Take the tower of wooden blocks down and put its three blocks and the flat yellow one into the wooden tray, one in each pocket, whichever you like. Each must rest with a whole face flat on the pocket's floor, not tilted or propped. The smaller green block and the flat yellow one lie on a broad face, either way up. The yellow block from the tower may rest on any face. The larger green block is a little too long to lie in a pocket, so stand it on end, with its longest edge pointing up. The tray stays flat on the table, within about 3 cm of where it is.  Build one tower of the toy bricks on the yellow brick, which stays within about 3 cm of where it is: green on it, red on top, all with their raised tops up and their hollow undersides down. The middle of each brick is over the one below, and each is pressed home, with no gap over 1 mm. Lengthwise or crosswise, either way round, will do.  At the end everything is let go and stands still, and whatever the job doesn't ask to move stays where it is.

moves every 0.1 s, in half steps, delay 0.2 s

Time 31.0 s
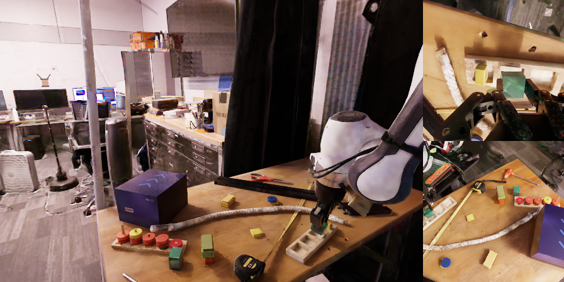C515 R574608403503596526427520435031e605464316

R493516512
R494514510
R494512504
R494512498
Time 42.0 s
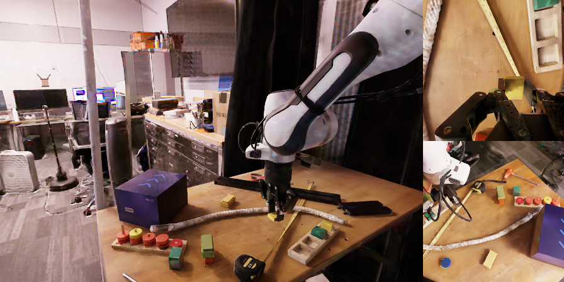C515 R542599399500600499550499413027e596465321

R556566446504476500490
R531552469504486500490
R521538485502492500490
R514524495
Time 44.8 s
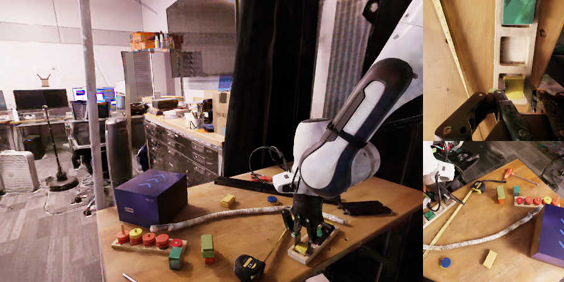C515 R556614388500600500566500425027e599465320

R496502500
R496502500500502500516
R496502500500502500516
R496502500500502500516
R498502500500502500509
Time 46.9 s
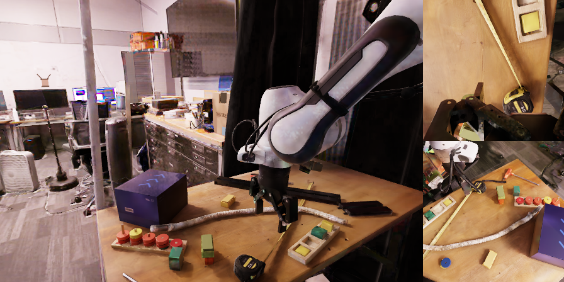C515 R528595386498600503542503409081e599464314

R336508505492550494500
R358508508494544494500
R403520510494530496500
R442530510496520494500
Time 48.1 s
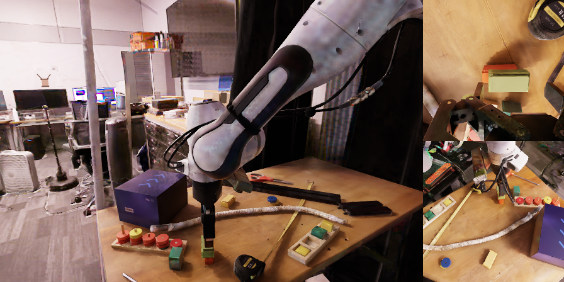C515 R491603384500600500505500400081e575473329

R500494506
R502496504
R504498502
R506498502
R506498502
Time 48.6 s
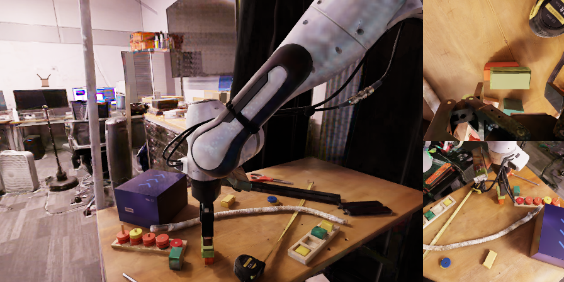C515 R490602385499600500505500400081e575473329

R506500502
R504500500
hold
hold
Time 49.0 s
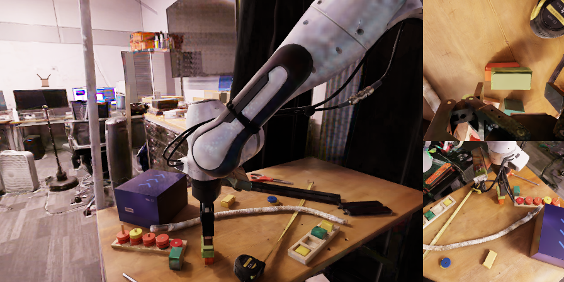C515 R491602385499600500505500400081e575473329

hold
hold
hold
R500504500
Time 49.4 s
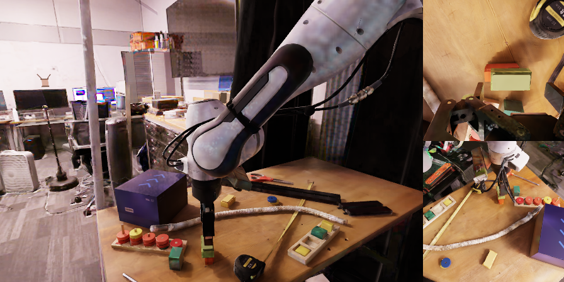C515 R491602385500600500505500400081e575473329

R498508502
R498522502
R496536502
R496548504
R494554506
R490546508
R490536508
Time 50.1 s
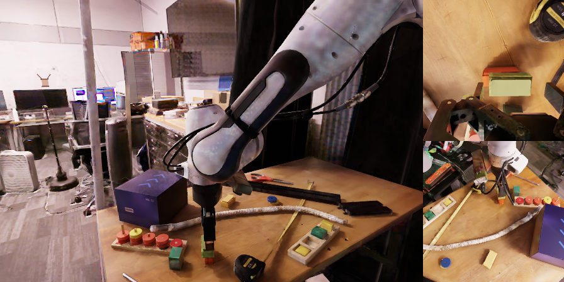C515 R492606385502600499505499400081e573474330

R490522508
R492512508
R492504508502500504467
R492502508502500504467
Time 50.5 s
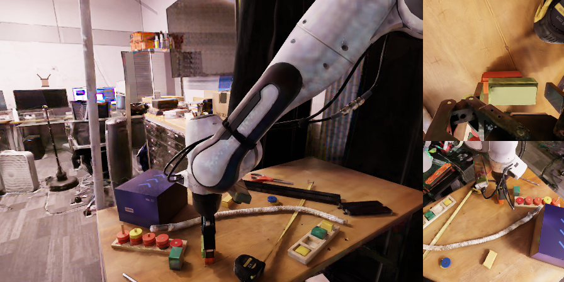C515 R492611385502600499505499400081e571475332

R492504508502500504469
R494504506502500504478
R494506504502500502485
R496506502502500502485
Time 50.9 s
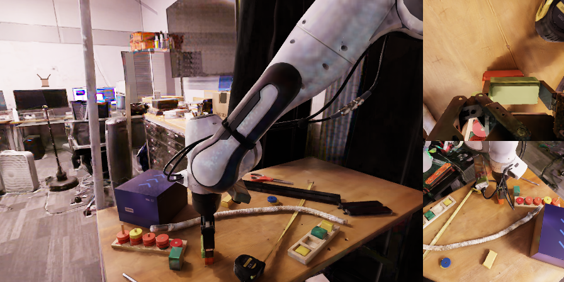C515 R491611385502600499505499400064e571476332

R498506502500500502485
R500506500
R502506500
R502506500
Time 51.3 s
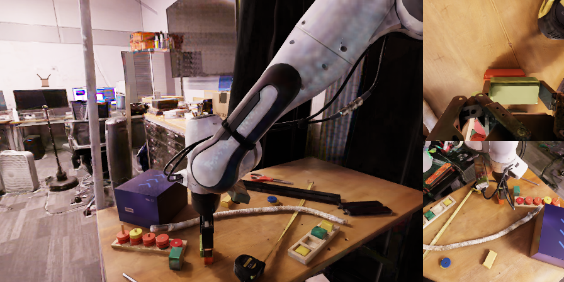C515 R490611386500600500505500400064e571476332

R502506498
R502506498
R502506498
R502506498
R502506498
R502506498
R502506498
R502492498
R502478498
R502440500
R502402500
R509396522500506500490
R516402539498510498490
R530428585498522498490
R541452624496532498490
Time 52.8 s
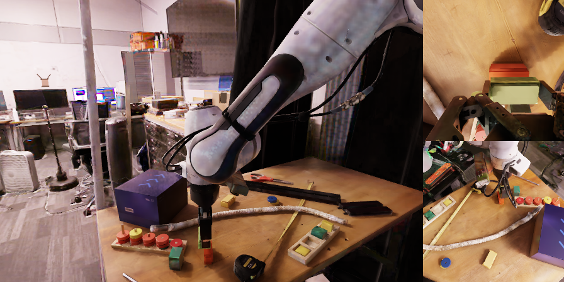C515 R490604388499600501504501400064e572474332

R545468660496540496490
R543478678496544496490
R534484686494548496490
R526488687494548498490
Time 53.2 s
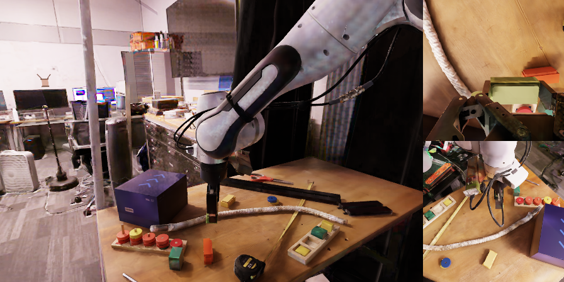C515 R496598408499600502489502401064e574475336

R520486689494548498490
R518486689494548498490
R513496671494544498490
R508508652496538498490
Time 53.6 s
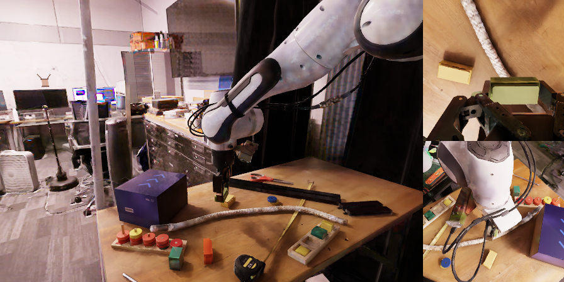C515 R504599437499600502465501406064e570484348

R496530606496528498490
R487546568496518498490
R481538531496510498490
R477520513496506500490
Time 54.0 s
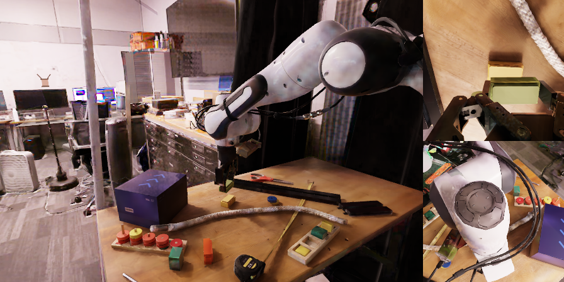C515 R509604458500600502449501414064e567496360

R480494505
R482474505
R484466503
R486464501
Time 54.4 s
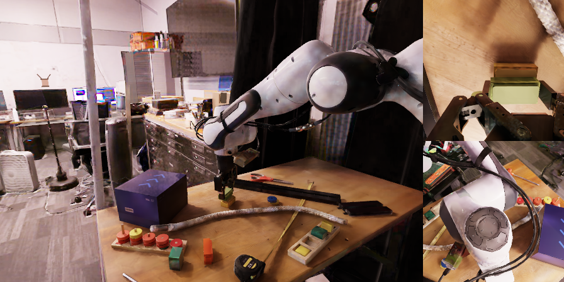C515 R508612461501600500447500415064e565503364

R488466499
R488468497
R492472496
R496480494
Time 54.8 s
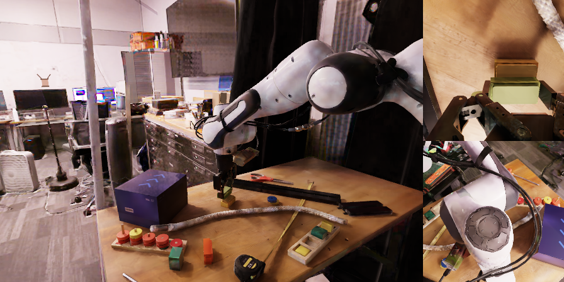C515 R507611462500600501447501415064e564503364

R498486492
R500492492
R502496492
R502498494
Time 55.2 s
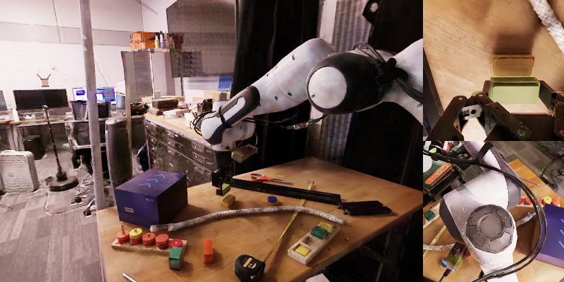C515 R506608462500600500446500416064e564503364

R504498496
R504500496
R504500496
R504500496
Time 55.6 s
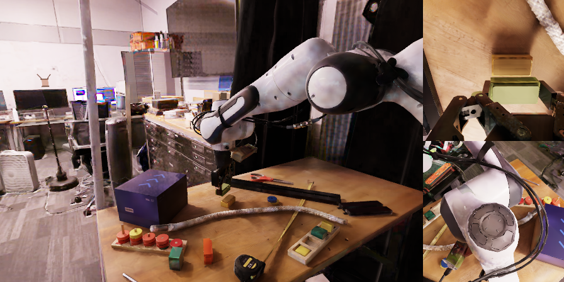C515 R506608462500600500446500416064e564503364

R502502496
R502500496
hold
hold
hold
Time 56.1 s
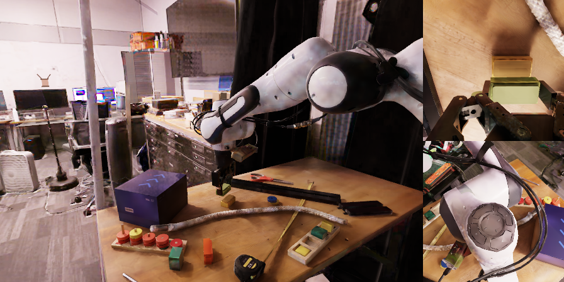C515 R507608461500600500446500416064e564502363

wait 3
R498504502
R500504502
R504508498
R508512496
R512514495
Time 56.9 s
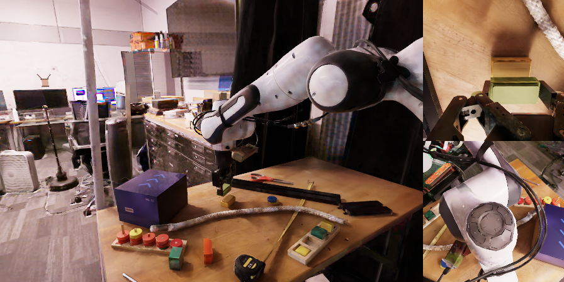C515 R507608461500600499446500416064e564502363

R512514493
R514514493
R512508497
R512508497500498500490
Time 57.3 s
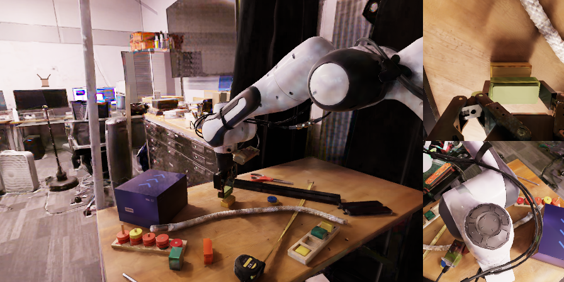C515 R508610459501600499445499416064e565501363

R512508497
R510508496
R508506498
R506504502
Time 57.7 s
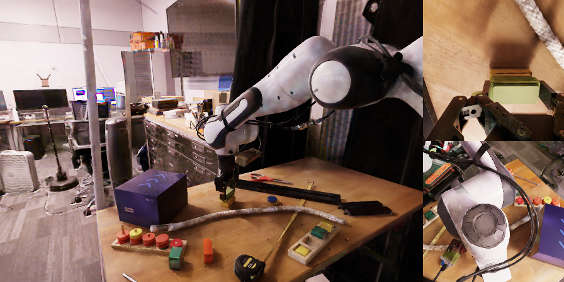C515 R510612458501600498445499416064e565501362

R504500504
R502500504
R500498506
R500500506
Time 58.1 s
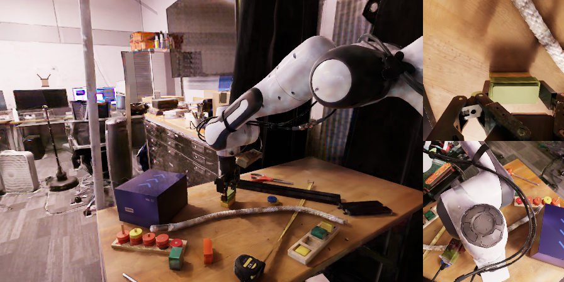C515 R511613457502600498445499417064e565500362

R500500504
hold
hold
R502500502500500500516
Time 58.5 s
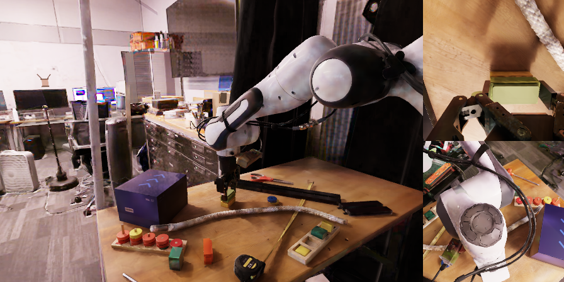C515 R511612458501600499446500416064e565500362

R500498502500500500516
R500498502500500500516
R500500500500500500509
R498504502
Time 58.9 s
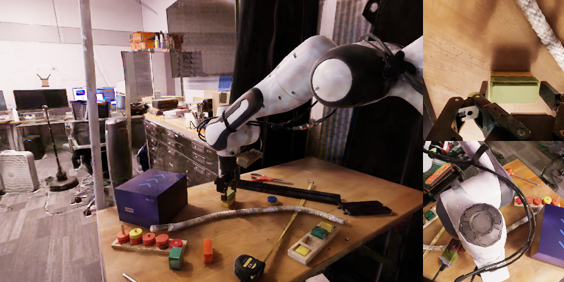C515 R511612458501600499446500416074e565500362

R496510504
R494522506
R490532508
R490540510
R490544510502502502500
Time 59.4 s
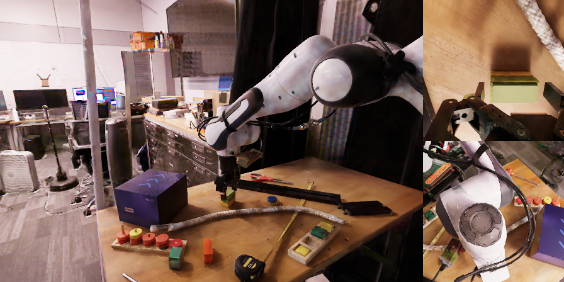C515 R511613458501600499446500416079e565500362

R490538510
R490528508
R490518506500500500472
R490512506500500500472
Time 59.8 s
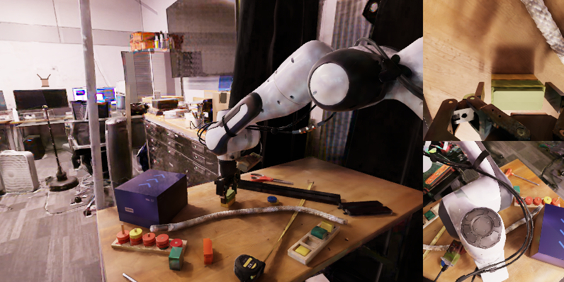C515 R511616458501600500446500416079e565501363

R490512506500500500474
R490512506500500500483
R492512504500500500487
R494512502500500500487
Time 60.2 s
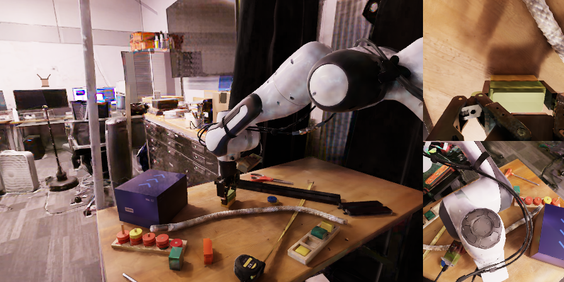C515 R511617458501600500446500416064e564502363

R496512500500500500517
R498510500500500500517
R498512498498500500517
R498508500500502500510
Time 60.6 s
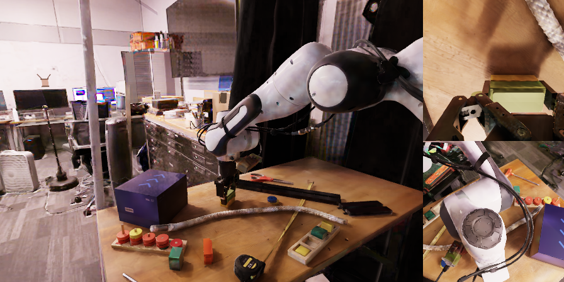C515 R510617459500600500446500416067e564502363

R500496502
R500488504
R500474500
R502462498
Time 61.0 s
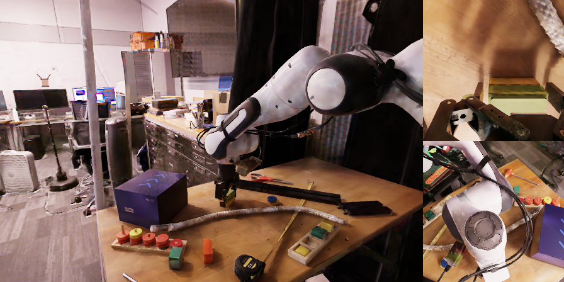C515 R510620458501600500446500416081e564503364

R504450496
R506440492
R508434488
R513432487
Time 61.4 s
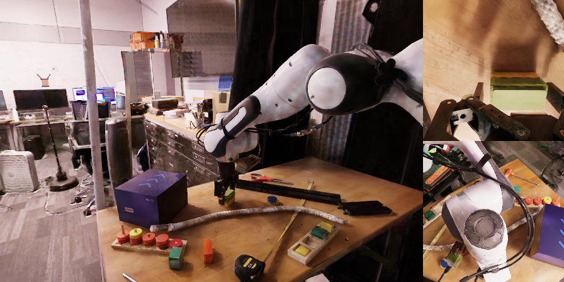C515 R509617460500600501446501416081e564503364

R513438487494502498500
R515446487494502496500
R514460489496502496500
R514472489
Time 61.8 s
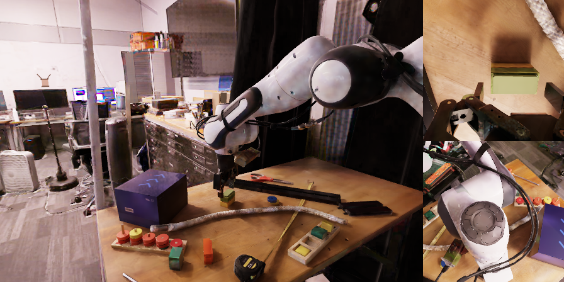C515 R508610460499600501446501416081e565500362

R517480487496494496500
R517482487496488496500
R517482485496464496500
R519482485496442496500
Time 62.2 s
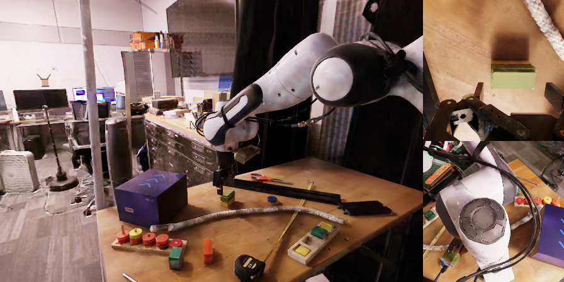C515 R508608460499600501447500415081e565500362

R519482485496420496486
R521482487498408494486
R521480487498402494488
R519478487498398494500
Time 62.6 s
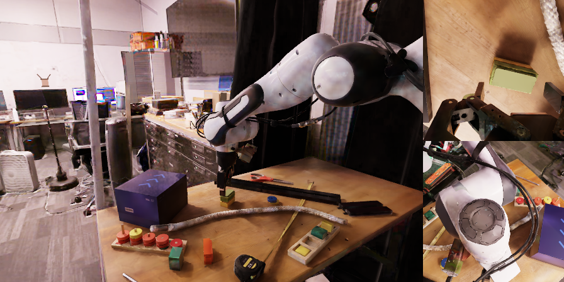C515 R508609460498600501473500404075e566500363

R517478487498398496500
R517478487498396496500
R519478487500396494500
R519478487500396494500
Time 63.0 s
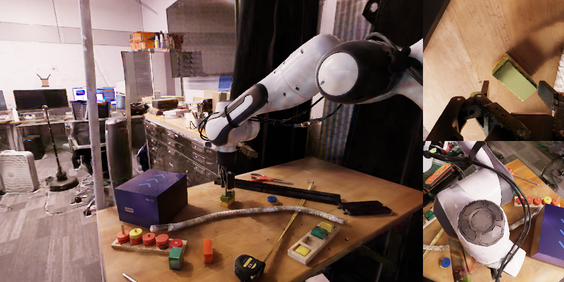C515 R508609460498600500524501403067e569500364

R519478487500404494500
R517480485500412494500
R519480487498434494500
R519482487498454494500
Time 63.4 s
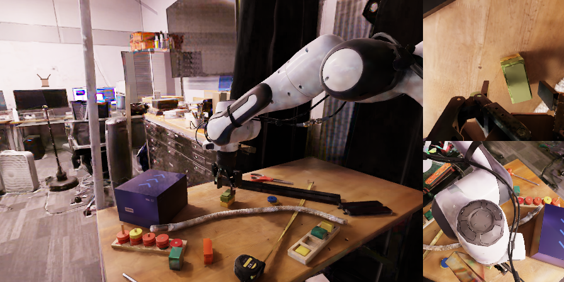C515 R508608460498600501568502427067e571500366

R519484487498474494500
R519484487498484494500
R517484487498492494500
R517484485498494494500
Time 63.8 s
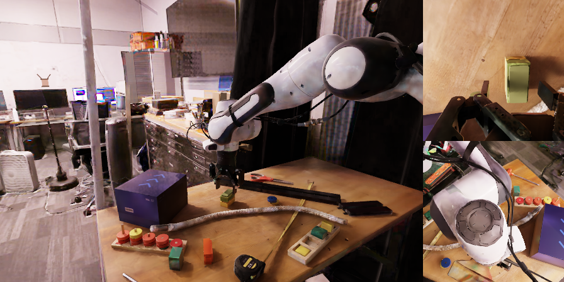C515 R508608460498600501582502443067e573500367

R519484487498494494500
R517484487498496494500
R512488489
R508492490
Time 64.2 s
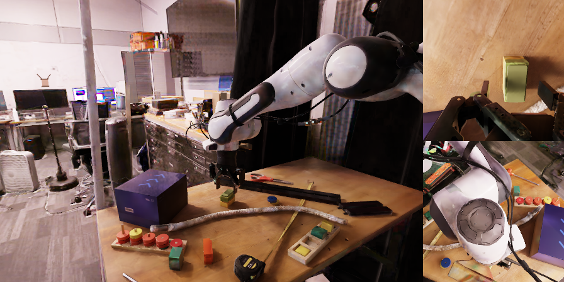C515 R509607459499600500584501445067e573499366

R504498492
R502502494
R502504498
hold
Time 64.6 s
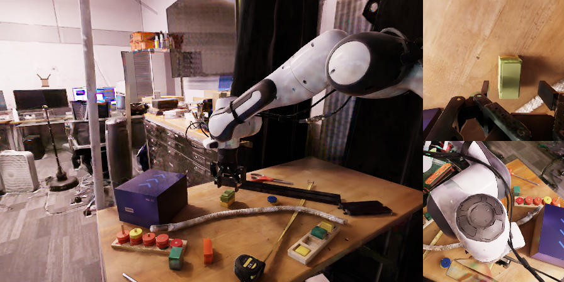C515 R510606458501600500584499446067e574498366

hold
R498500504
R498500504
R498500504
R498500504
R498500504
R498500504
R498500504
R496506506
R496510508
R496524508
R496538510502498502500
R496550510
R498560510
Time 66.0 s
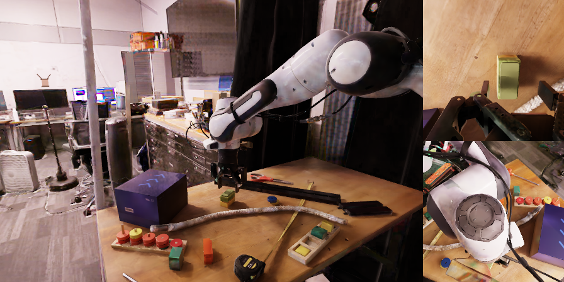C515 R510606458501600500584499446067e574498366

R498560508
R498556508500496500500
R498542508
R498530508
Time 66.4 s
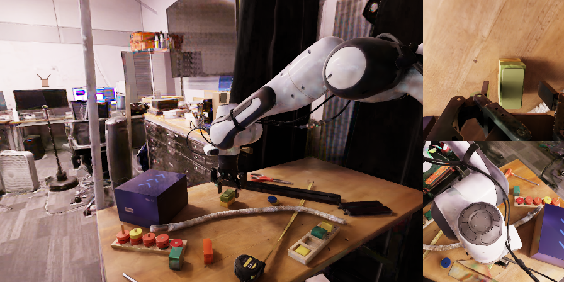C515 R510612458500600500584500446067e573500367

R496518508500496500460
R496512508500496500460
R496512510500498500460
R496512510500498500463
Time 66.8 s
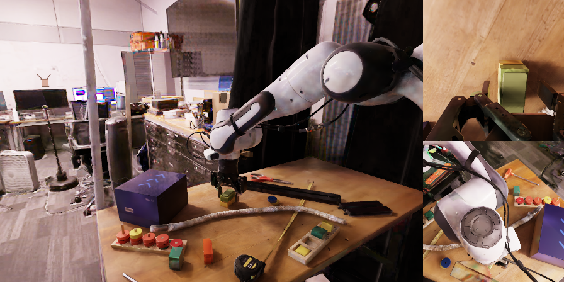C515 R510615458501600500585499447061e573501368

R496512508500498500472
R496510508502498500481
R498508504502498500487
R500508500500500500487
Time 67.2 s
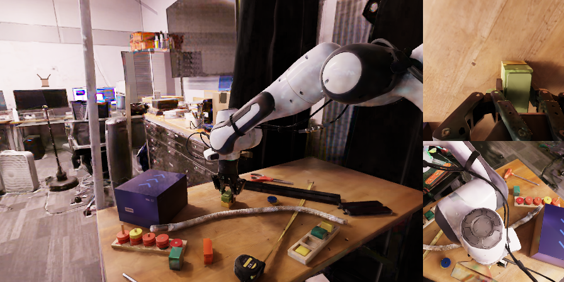C515 R510616458501600500585499447032e573502368

R500508498500500500521
R500506498500500500521
R502508498500500500521
R502506498500500500514
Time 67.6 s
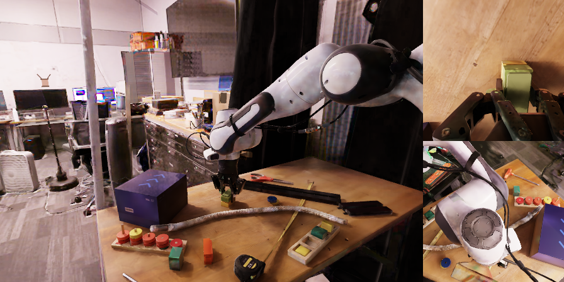C515 R510616459501600500585500448036e572502368

R502496500500500500506
R502488500
R502470498
R504454496
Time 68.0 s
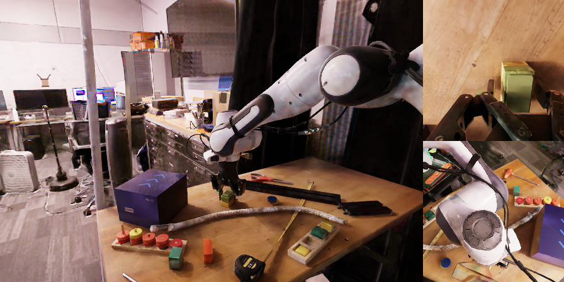C515 R510618458501600500585499448053e572503369

R504436492
R507424488
R509424482
R511430480
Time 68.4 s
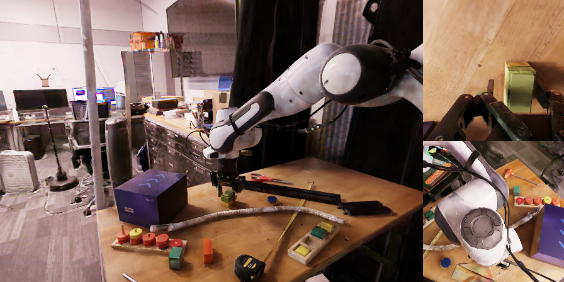C515 R509614460500600502585501448053e573502368

R509450478
R509468478
R507480478
R507486478
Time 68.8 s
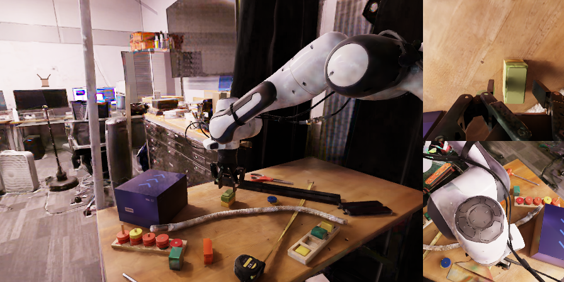C515 R510606461500600503585501448053e573499366

R507486478494502500460
R505486482496502500460
R501486486496502500460
R498492490498500502465
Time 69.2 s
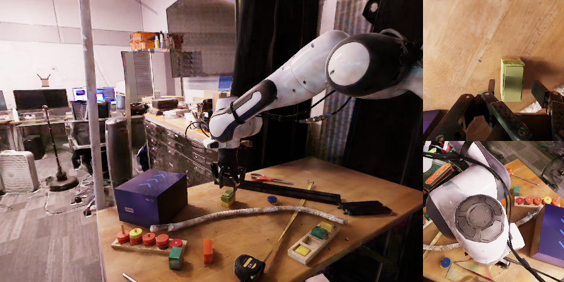C515 R510605460501600501585500448047e574498366

R498498494498500502474
R500504496500500502483
R500512500500500500491
R500516502
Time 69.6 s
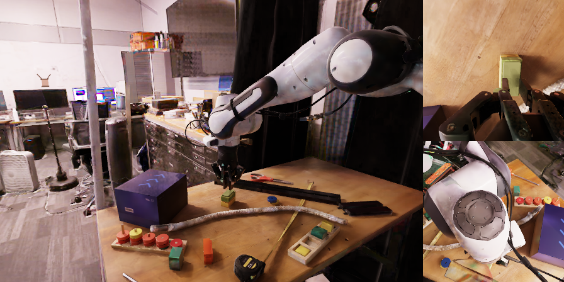C515 R510603459501600500585500448012e574497365

R498522504
R498528504
R498534506
R496538508
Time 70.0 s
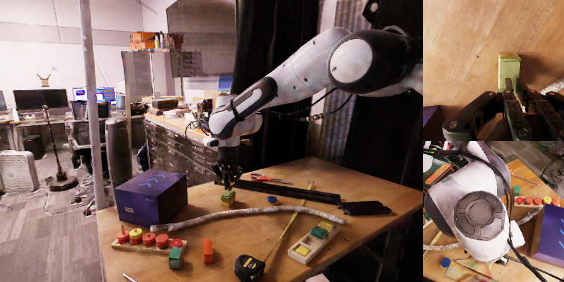C515 R510604458501600500585499448007e574497365

R496536510
R493532512
R493526512
R495522512
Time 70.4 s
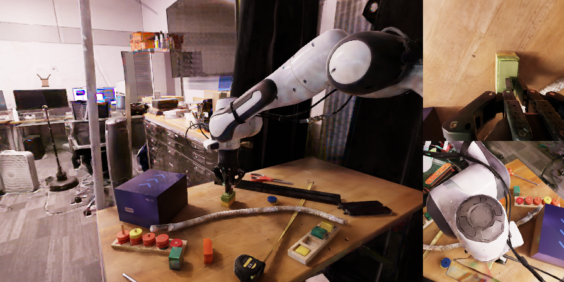C515 R511606457502600498585497448007e574498366

R495520512
R495520512
R495520512
R495520512
R498520510
R500520506
